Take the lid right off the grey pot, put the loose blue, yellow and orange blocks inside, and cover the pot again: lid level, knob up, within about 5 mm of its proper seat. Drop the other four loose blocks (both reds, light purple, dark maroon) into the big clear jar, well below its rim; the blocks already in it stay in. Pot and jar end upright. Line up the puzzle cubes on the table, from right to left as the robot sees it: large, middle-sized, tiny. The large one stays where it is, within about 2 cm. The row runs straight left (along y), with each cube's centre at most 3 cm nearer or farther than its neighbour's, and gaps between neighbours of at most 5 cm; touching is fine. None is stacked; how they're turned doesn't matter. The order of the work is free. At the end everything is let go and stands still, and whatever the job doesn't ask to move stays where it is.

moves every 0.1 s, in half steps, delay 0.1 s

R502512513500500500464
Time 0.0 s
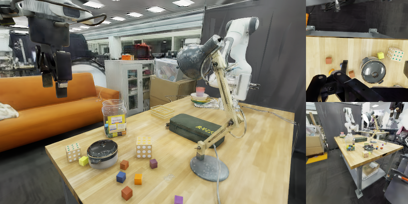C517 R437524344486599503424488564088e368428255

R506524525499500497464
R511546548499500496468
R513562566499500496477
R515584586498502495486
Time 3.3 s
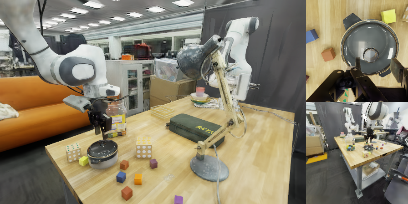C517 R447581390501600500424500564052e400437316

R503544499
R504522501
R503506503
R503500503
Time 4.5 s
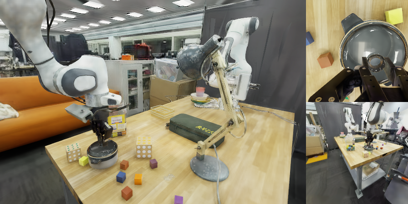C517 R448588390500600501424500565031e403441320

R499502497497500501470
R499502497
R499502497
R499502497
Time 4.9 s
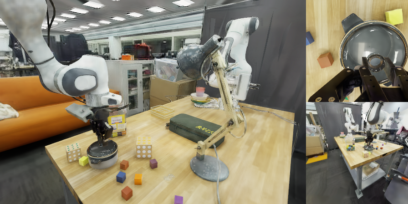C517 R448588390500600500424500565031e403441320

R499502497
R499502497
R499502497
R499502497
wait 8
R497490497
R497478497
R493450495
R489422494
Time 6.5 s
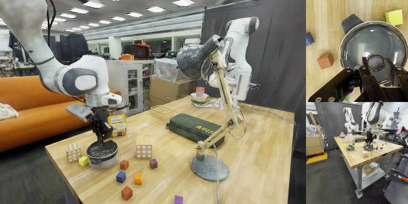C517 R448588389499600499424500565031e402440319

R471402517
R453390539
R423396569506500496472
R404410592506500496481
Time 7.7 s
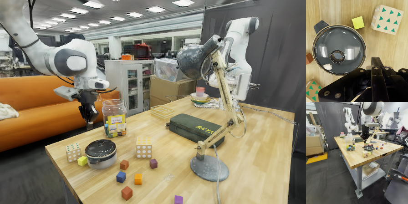C517 R432575399496600497424499565000e396436316

R511472504505498498540
R518464498505498498540
R536462481505498498540
R555466464503498497540
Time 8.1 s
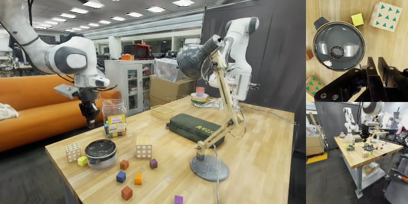C517 R433572400497600499424499565017e395435315

R566476451501498498531
R567486443501500498523
R557498446501500498514
R544506452501500498506
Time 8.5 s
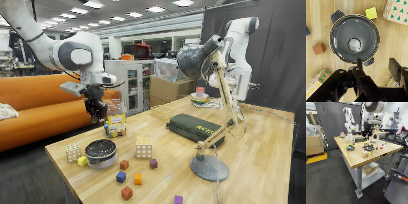C517 R444569395498600500424499565053e397434312

R526506467
R514502479
R506500489
R503498492
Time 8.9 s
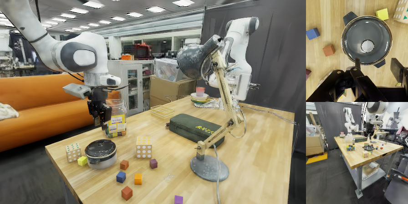C517 R447570392498600499424499565052e398434311

R503498492
R503498492
R503498492
R503498492
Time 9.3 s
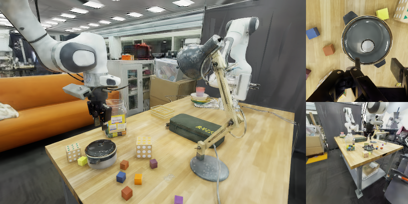C517 R447570392499600500424499565052e398434311

R502496494
R501498496
hold
hold
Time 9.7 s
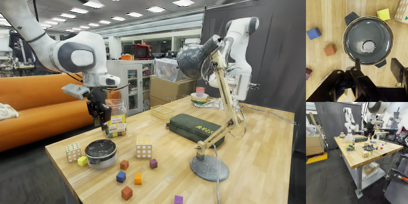C517 R447570391499600501424499565052e397434310

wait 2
R500530500497500501500
R498556499496500501500
R498584499
R499602502
R501596504
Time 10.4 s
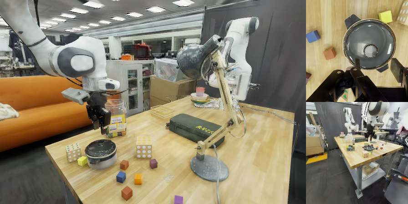C517 R447575389499600500424499565052e399435312

R499584508
R500556511
R499532515
R500514517
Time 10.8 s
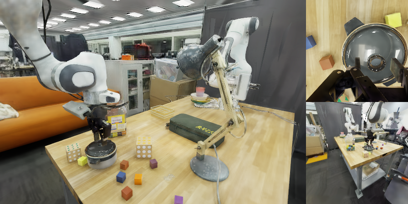C517 R446586388499600499424500565052e402439318

R500508517
R500506517
R500506517
R499508515497500501460
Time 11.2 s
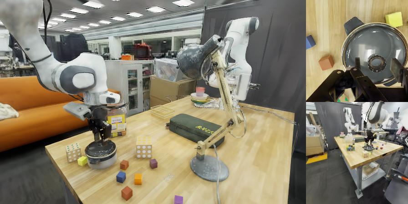C517 R447586389500600499424500565052e402440319

R498510512497500501460
R496508505497500501460
R496506501497500501461
R496500499497500501470
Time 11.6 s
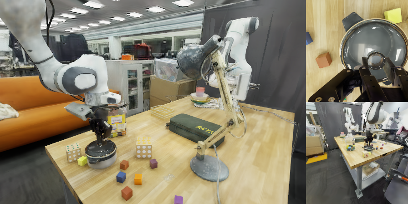C517 R447587391500600499423500564030e402441320

R497500497497500501470
R497500497497500501470
R497502497
R497502497
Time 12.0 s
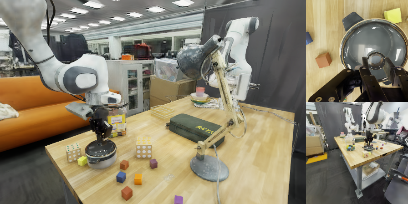C517 R447587391499600498423500564030e403441320

R497502497
R497502497
R497502497
R497502497
R497502497
R497502497
R497502497
R497502497
R499502497
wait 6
R498488495
R498476495
R494450494
R493422495
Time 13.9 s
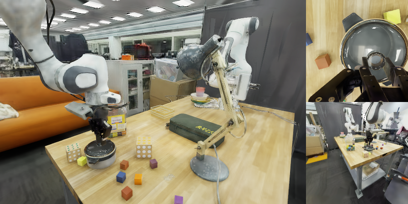C517 R445587390498600496423501564030e402440320

R480402516505502498490
R468390538508502494490
R441394566508500494490
R420406589508500494490
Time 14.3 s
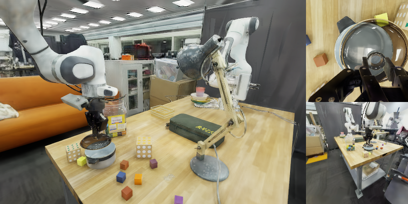C517 R440577394497600497423500564030e398437317

R407432608508500494490
R405454621506500494490
R412492624506500494490
R422524625506500494490
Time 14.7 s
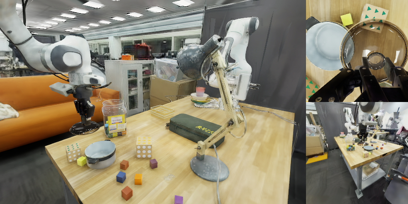C517 R424571406498600499423500564030e393436318

R444566612506502494490
R460594603508502494490
R483608585508502494490
R498608571510500495490
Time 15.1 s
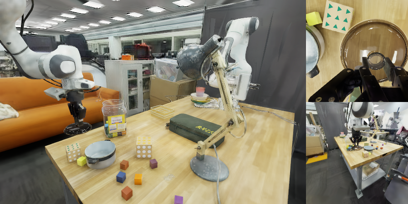C517 R410582418500600498423501564030e390443328

R512592557510500495490
R519574549510500495490
R521546543510500495490
R522526541510500495490
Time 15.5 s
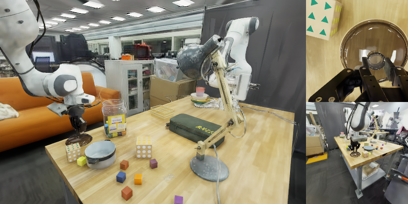C517 R408599421500600499423501564030e391453338

R522504540510500495490
R521490537510500495490
R520490533510500497490
R521490531510500497490
